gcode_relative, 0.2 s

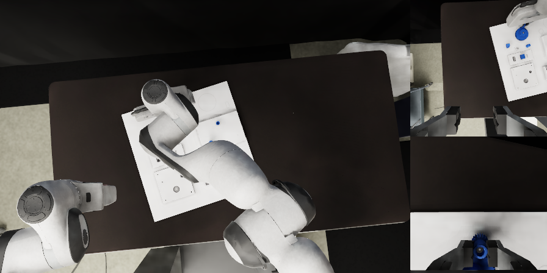R 632 130 31, 0 -1 -100, 22 -98 1, 15. L 381 350 291, 1 2 -100, -3 -100 -2, 37. Camera 402 23 1285, 10 -1 -99, -10 -99 0

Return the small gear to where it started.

T1 G91 G1 X-2.4 Y-0.8 Z3.6 A0.0 B0.0 C0.0 S7.3
T2 G91 G1 X0.0 Y0.0 Z0.0 A0.0 B0.0 C0.0 S36.5
